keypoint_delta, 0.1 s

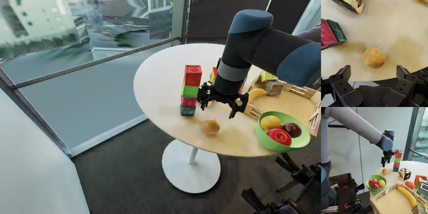R 195 398 363, 0 100 -1, 91 0 -42, 84. Camera 507, 0 72 70, 100 0 0

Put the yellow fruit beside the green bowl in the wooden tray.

R502509500503501499495501502
